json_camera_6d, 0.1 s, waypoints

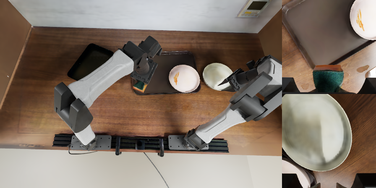R 440 -36 796, -22 15 96, 56 83 0, 31. L 5 -59 699, 19 10 98, 88 42 -21, 39. Camera 808, 1 -35 -94
{"right": {"position": [0.440, -0.036, 0.796], "rotation": [0.797, -0.543, 0.264, 0.564, 0.826, -0.004], "gripper": 0.031}, "left": {"position": [0.005, -0.059, 0.699], "rotation": [0.430, -0.903, 0.012, 0.883, 0.418, -0.213], "gripper": 0.039}}

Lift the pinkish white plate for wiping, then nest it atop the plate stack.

{"right": {"position": [0.356, -0.041, 0.788], "rotation": [0.730, -0.630, 0.266, 0.633, 0.770, 0.086], "gripper": 0.024}, "left": {"position": [0.005, -0.058, 0.699], "rotation": [0.434, -0.901, 0.011, 0.880, 0.422, -0.217], "gripper": 0.035}}
